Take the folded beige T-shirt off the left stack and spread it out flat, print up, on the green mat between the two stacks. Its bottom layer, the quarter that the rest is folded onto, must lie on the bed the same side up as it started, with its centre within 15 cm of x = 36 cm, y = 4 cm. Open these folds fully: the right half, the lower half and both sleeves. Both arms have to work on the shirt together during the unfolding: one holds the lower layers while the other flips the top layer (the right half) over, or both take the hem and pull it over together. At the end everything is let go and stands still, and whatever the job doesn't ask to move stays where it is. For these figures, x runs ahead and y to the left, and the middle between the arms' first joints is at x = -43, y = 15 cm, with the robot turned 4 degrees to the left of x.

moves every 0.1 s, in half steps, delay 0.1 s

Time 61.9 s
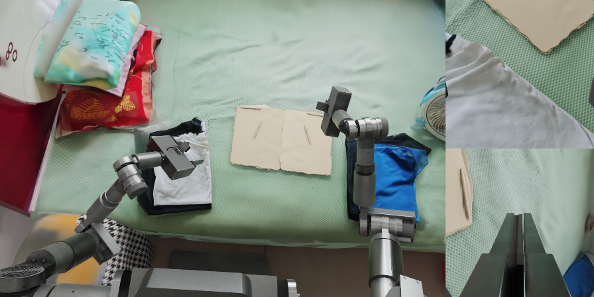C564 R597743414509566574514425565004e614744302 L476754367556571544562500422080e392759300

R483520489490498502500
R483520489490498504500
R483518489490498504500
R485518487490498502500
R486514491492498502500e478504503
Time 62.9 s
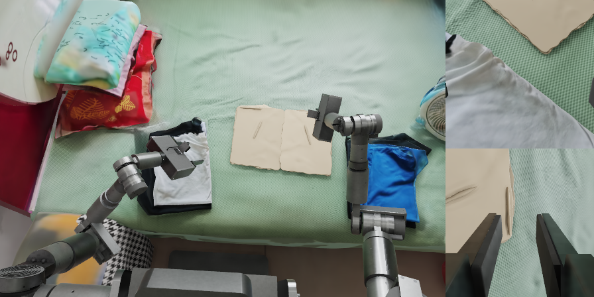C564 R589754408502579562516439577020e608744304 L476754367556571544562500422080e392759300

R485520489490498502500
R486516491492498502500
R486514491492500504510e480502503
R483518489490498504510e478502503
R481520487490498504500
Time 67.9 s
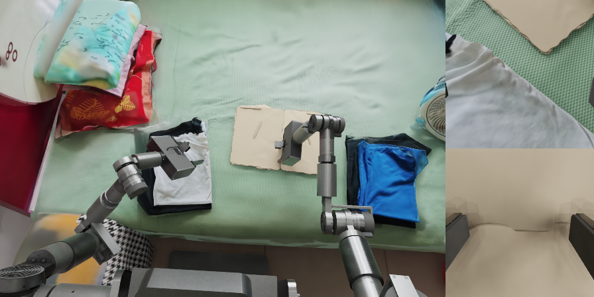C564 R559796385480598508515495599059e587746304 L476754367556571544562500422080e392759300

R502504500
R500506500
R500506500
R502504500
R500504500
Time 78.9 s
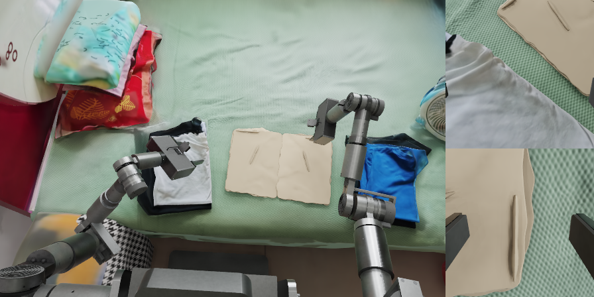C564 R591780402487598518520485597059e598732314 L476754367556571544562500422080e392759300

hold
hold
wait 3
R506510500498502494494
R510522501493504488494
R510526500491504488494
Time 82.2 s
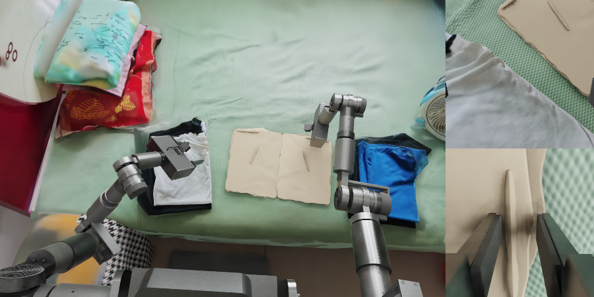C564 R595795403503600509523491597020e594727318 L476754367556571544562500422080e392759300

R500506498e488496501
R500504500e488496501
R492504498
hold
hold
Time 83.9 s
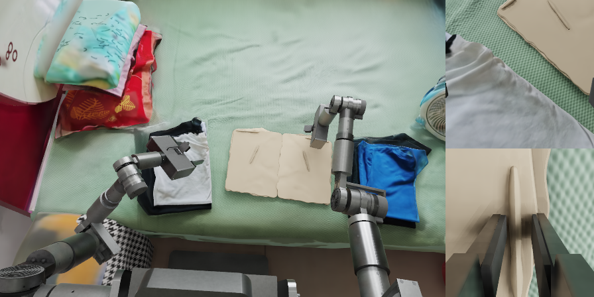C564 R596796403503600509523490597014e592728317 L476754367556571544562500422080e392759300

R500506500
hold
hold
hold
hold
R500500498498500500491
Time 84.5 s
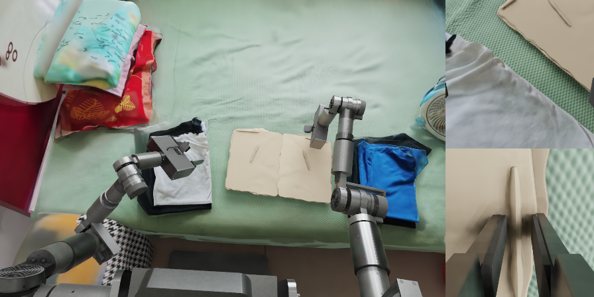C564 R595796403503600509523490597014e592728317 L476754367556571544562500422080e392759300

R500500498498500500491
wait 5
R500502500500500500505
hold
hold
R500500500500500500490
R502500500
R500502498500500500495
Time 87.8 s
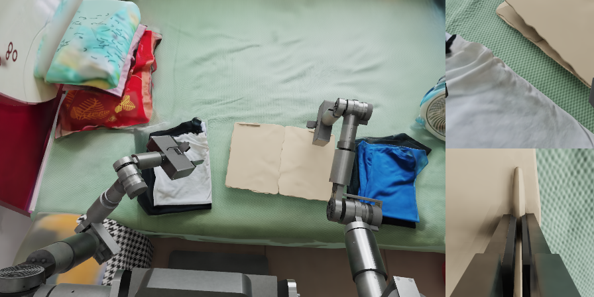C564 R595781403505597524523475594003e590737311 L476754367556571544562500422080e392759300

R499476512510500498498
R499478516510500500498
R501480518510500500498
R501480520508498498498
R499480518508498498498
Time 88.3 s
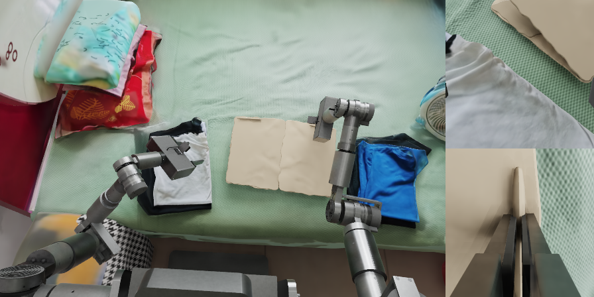C564 R595776407506594532521467592003e590738311 L476754367556571544562500422080e392759300

R499482518508500500498
R501482522506500500498
R501482522506500500498e488490507
R499482522508500500498e488492505
R495490512
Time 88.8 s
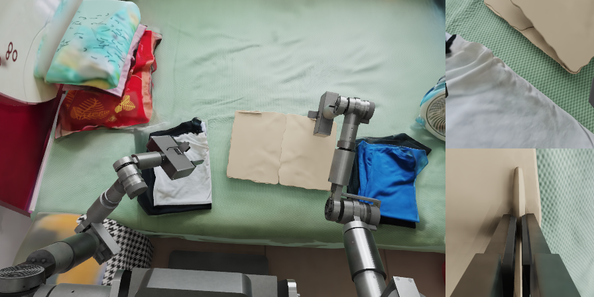C564 R595772412507592538521461590003e589736312 L476754367556571544562500422080e392759300

hold
hold
hold
hold
R500492510502500498498
R501484518506498498498
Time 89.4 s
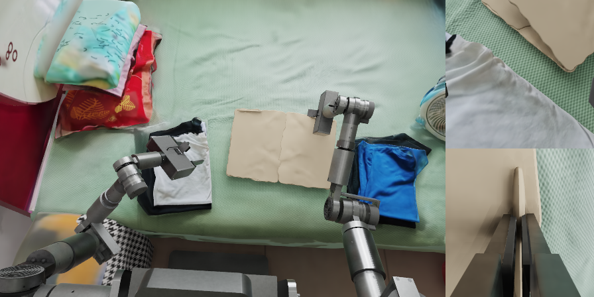C564 R595771413507591540520460589003e588736312 L476754367556571544562500422080e392759300

R499480520508498500498
R501486516506500500498
R501486516506500500498
R501484520508500500498
R499482522508500500498
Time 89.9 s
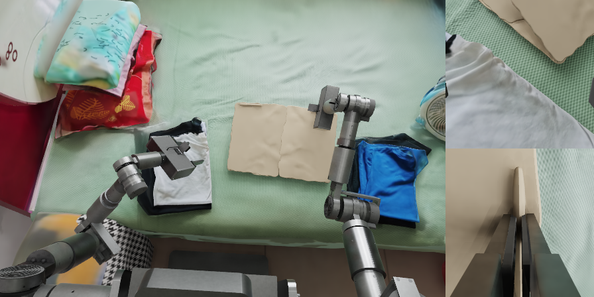C564 R595766419508589546519454586003e588735313 L476754367556571544562500422080e392759300

R499486518506498498498
R499484518506498498498
R501484520506500500498
R501482522508500500498
R499486516506500500498
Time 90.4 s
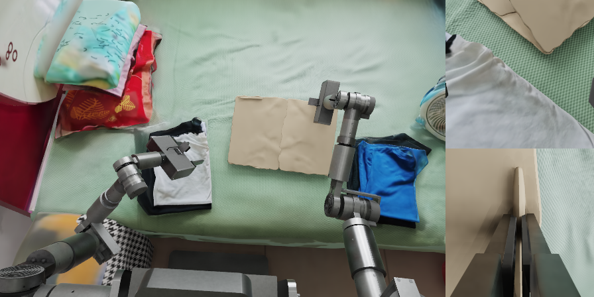C564 R595762424508585552518448583003e588733314 L476754367556571544562500422080e392759300

R499486514506500500498
R499480518510498498498
R499478518510498498498
R500488510
R500484504508500500498e486508493
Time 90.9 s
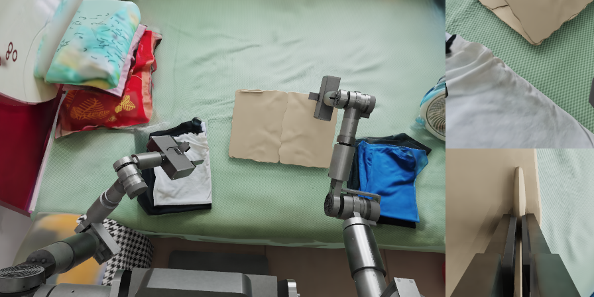C564 R595757429509581558517442579003e588733314 L476754367556571544562500422080e392759300

R498474502514500499498e485518487
R494470502516500499498
R498490500508500500498
R498490492506498500498
R497482484510498498498
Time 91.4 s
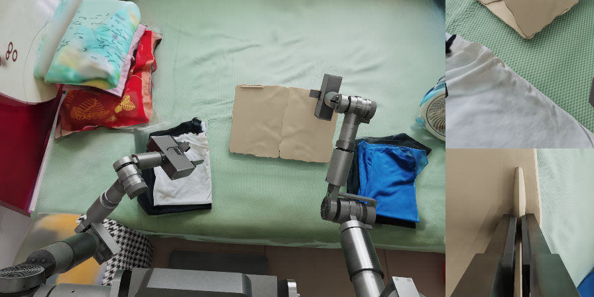C564 R595751430509575566516433573003e586736311 L476754367556571544562500422080e392759300

R499480482514500497498
R499482482514500499498
R499488484510500500498
R497490482508500498498
R497486478510500498498
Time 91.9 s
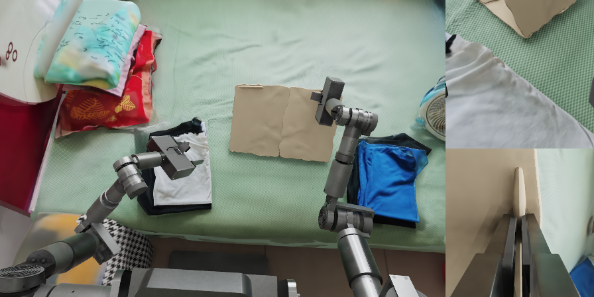C564 R594746425510567574515426565003e585743306 L476754367556571544562500422080e392759300

R497486478510500500498
R499488478510500500498
R497486476512500499498
R497488476512500499498
R499490476510500498498
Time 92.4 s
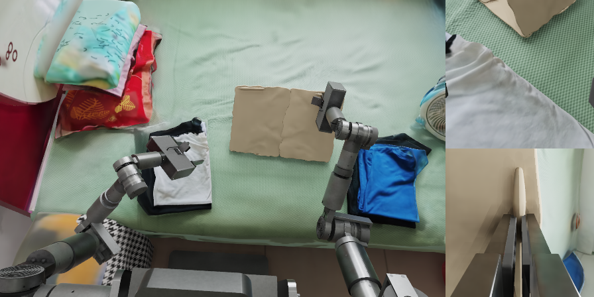C564 R593741420511558581514419557003e585750299 L476754367556571544562500422080e392759300

R499490474510500498498
R497490474510500500498
R497492474510500500498
R497490476512502499498
R499490476512502499498
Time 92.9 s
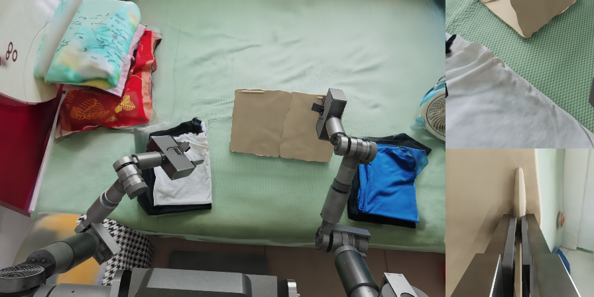C564 R593737414512549586512413548003e584756292 L476754367556571544562500422080e392759300

R497492474510500498498
R497494472510500498498
R497494472510500500498
R499496472510500500498
R499496472510500500498
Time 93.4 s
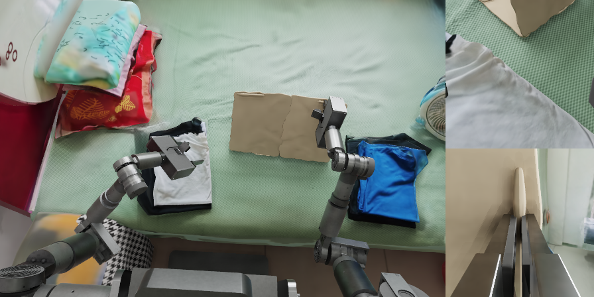C564 R591734407512539591511408538003e584762283 L476754367556571544562500422080e392759300

R499496472510500498498
R499500484506500498498
R499500484506500500498
R499496476510500500498
R499498472510500500498
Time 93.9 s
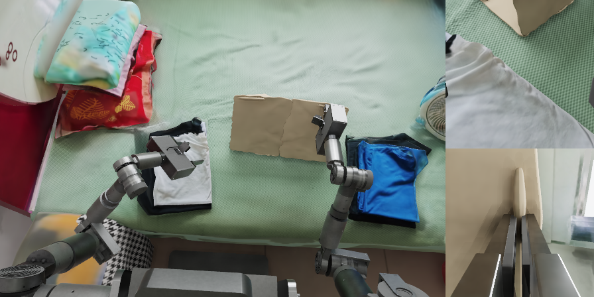C564 R591731401513531594510405530003e585766275 L476754367556571544562500422080e392759300

R497500472508500500498
R497498472508500500498
R497498472510500500498
R499500470510500498498
R499504470508500498498
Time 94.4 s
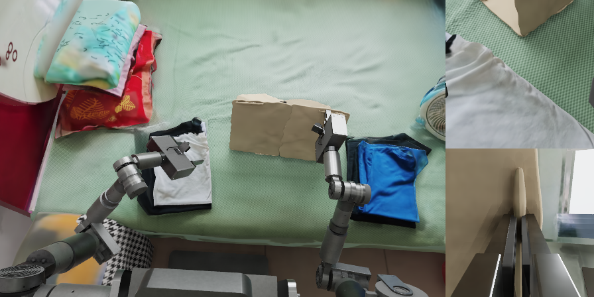C564 R590729394513521597509402520003e585771264 L476754367556571544562500422080e392759300

R497504472508500500498
R497502472510500500498
R497502470510500500498
R499504470508500500498
R499504482
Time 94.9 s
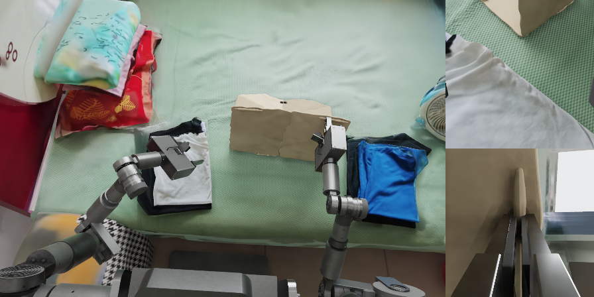C564 R589729387513511599508401510003e586774252 L476754367556571544562500422080e392759300

R499506482504500498498
R497502476508500498498
R497506472508500500498
R497506472508500500498
R499508474508500500498
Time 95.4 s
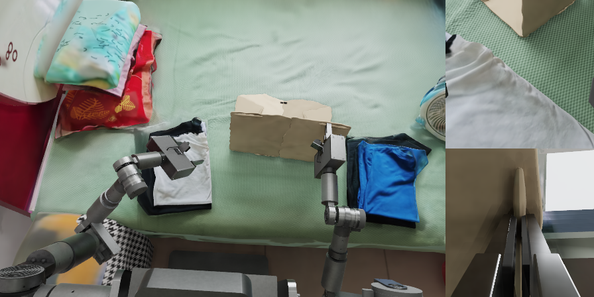C564 R588728381513504599507400503003e587775243 L476754367556571544562500422080e392759300

R499506478508500500498
R497506480506500500498
R497506482504500500498
R499506484504500500498
R499506484504500500497
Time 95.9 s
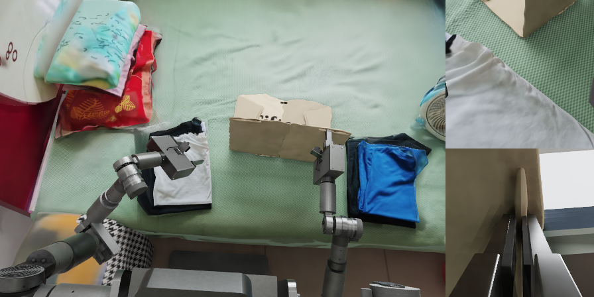C564 R588729376513497599506400496003e587775233 L476754367556571544562500422080e392759300

R499506486504500500497e485498473
R497506488e483498475
R497508488502502500497
R500504490
R500506492502500500497
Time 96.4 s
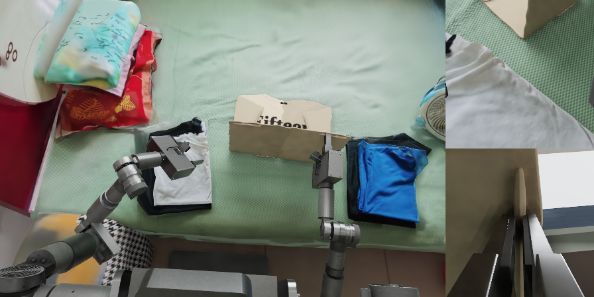C564 R587729372513493599505400492004e585775227 L476754367556571544562500422080e392759300

R500502492
R500504492502500500496
R500502494
R500504494502500500496
R500502494
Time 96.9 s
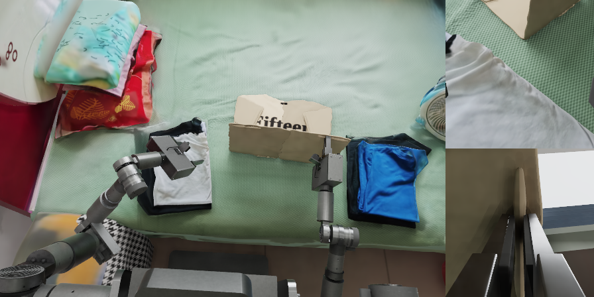C564 R587729370513490599505401490005e584774224 L476754367556571544562500422080e392759300

R500504496
R500502496502500500496
R500502496
R498504494
R500502494502500500496e487498489
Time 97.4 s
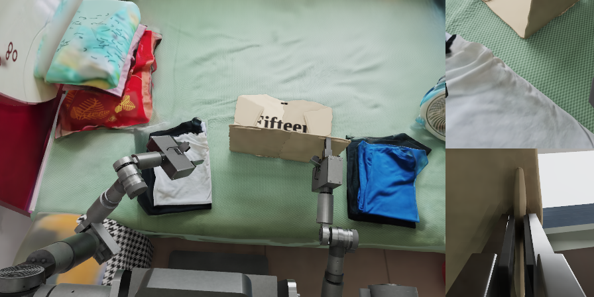C564 R587730369513489598505401488005e584774222 L476754367556571544562500422080e392759300

R500502496
R500506496
R500502494502500502496
R500502494
hold
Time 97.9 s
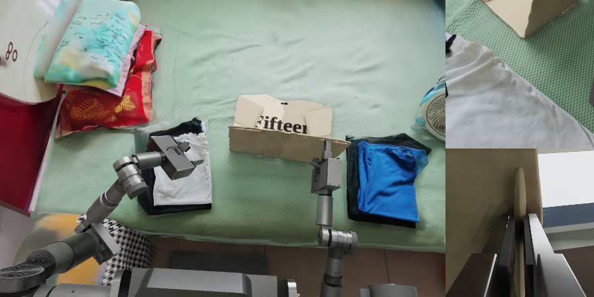C564 R587730368513487598504401486005e582774220 L476754367556571544562500422080e392759300

hold
hold
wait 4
R500500500500500500540
R500500500500500500540
R500500500500500498540
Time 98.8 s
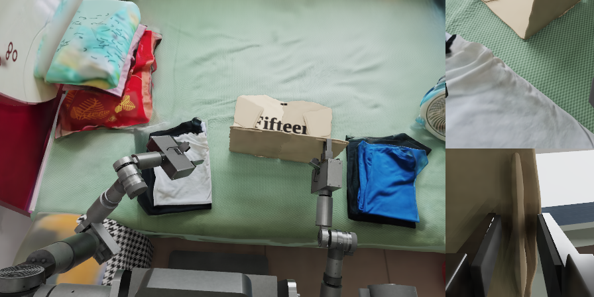C564 R587730368513487598505401486032e582774219 L476754367556571544562500422080e392759300

R500500500500500498537
R500498500500500500523
R500500500500500500505
hold
hold
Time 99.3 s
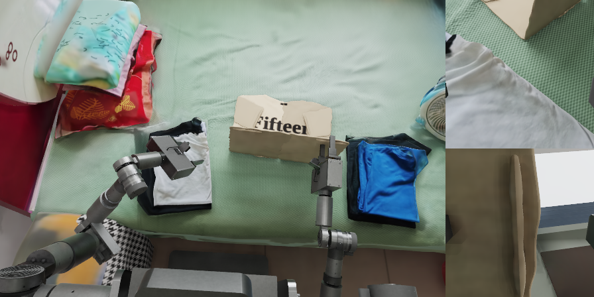C564 R587730368513487598505401486080e584774220 L476754367556571544562500422080e392759300

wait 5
R500496502494492496500
R500492504486482493500
R504486504485480489500
R506486502487482487500
R505490490486478493500
R503498480482476499500
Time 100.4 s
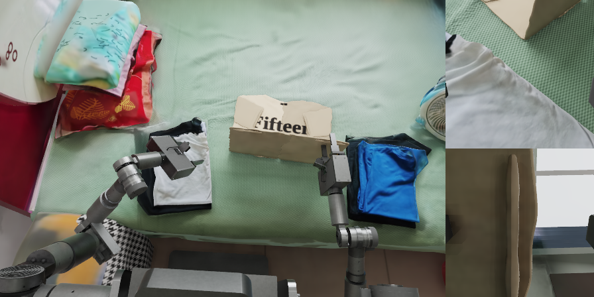C564 R586729367497500600502400500080e608773226 L476754367556571544562500422080e392759300

R505500476482476499500e605466513
R505500474482476501500e597460511
R507504476482482503500
R507508478482486501500
R503506482486490501500
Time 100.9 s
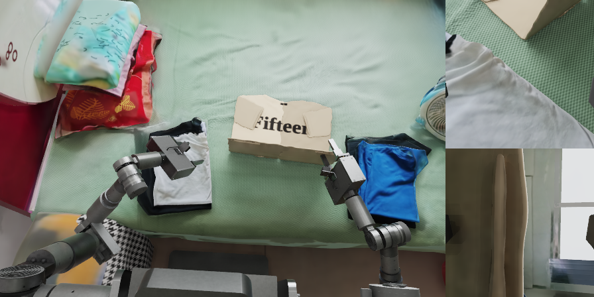C564 R585731361475517595503402519080e634764229 L476754367556571544562500422080e392759300

R503506480486490503500
R501510476482488505500
R505506482486490503500
R503508482488490503500
R501516480486490505500e518486495
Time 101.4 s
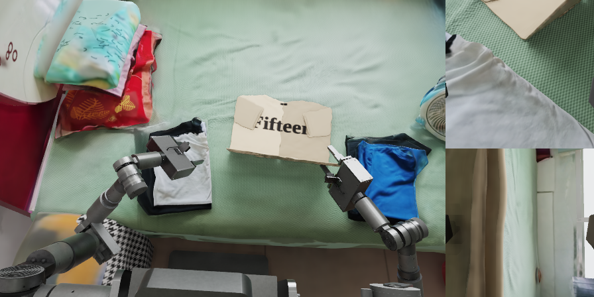C564 R584733354463529588504406533080e645758231 L476754367556571544562500422080e392759300

R501516480486492505500e514488495
R501508488492496504500
R501512486490494504500
R499518480486490505500
R503518480486490505500
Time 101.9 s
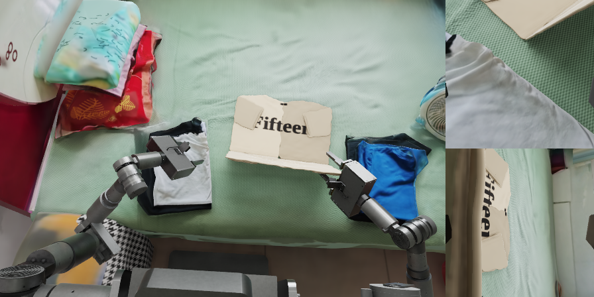C564 R584737350455537581507411544080e649754230 L476754367556571544562500422080e392759300

R503510488490494502500
R501512490492496502500
R499516486492496504500
R501522482492496504500
R499522482492496504500
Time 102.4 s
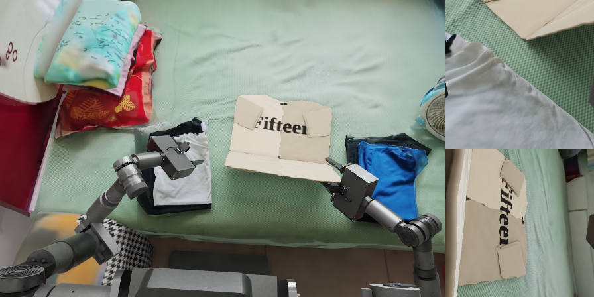C564 R583741345449542575507415553080e652751228 L476754367556571544562500422080e392759300

R499522482490496502500
R499522482490496502500
R499522482490496504500
R499520482492496504500
R499522484492496502500
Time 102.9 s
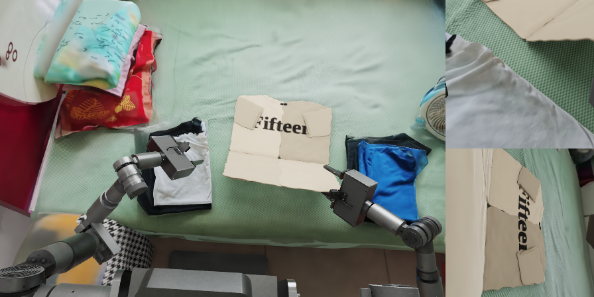C564 R583746341444546569508420560080e653750224 L476754367556571544562500422080e392759300

R499526484492496502500
R499524484492498502500
R499526484492498504500
R499524484492498504500
R499526484490498502500
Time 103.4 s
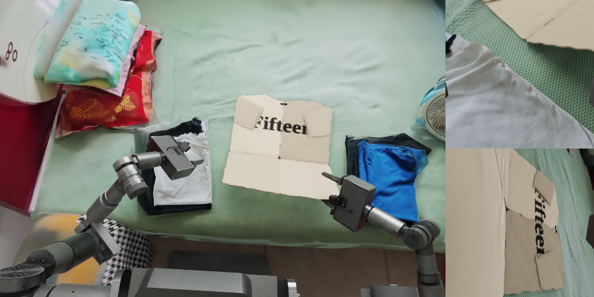C564 R583752336441549564508425565080e653749220 L476754367556571544562500422080e392759300

R499524484492498502500
R499524484492498502500
R500516490
R500516494498498502500
R500522490496498502500
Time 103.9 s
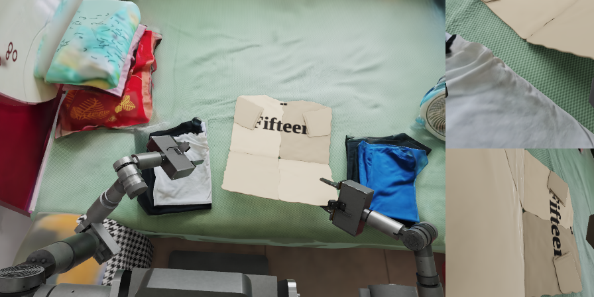C564 R583758333439552560509429570080e653749218 L476754367556571544562500422080e392759300

R499528488494500502500
R497526488494498502500
R498518492
R500516494496500502500
R500522490496500502500
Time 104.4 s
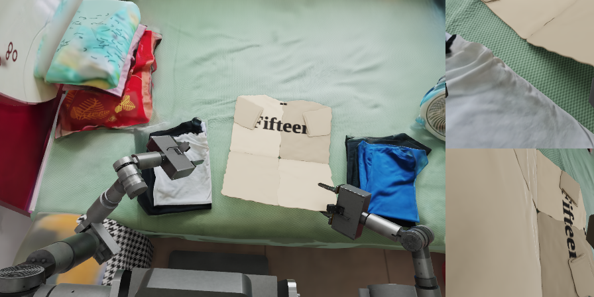C564 R583763331437553557509433573080e652749215 L476754367556571544562500422080e392759300

R499526488494498502500
R497528486494498502500
R500518492
R498518492496500502500
R498524492494500502500
